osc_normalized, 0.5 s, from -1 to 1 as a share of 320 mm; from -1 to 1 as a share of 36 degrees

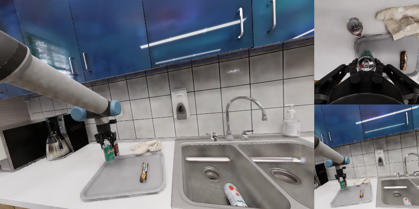R 563 167 143, 0 0 -100, 7 -100 0, 54. Camera 47 -309 429, 97 22 -11, 20 -97 -14

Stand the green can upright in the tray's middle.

[-0.086, -0.268, -0.068, 0.004, 0.001, -0.063, 0.66]
